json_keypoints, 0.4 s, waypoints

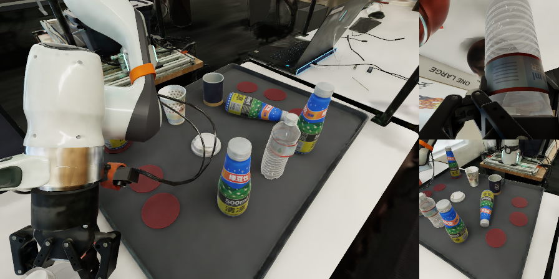R 778 -481 119, 48 -46 -75, 69 72 0, 64. Camera 943 -350 477, -55 44 -71, 64 77 -1
{"arm": {"points": [721.0, -425.4, 208.1, 749.6, -511.1, 118.7, 807.4, -450.8, 118.5]}}

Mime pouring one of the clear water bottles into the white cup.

{"arm": {"points": [716.4, -420.1, 245.6, 757.7, -491.3, 155.6, 788.3, -460.2, 155.6]}}
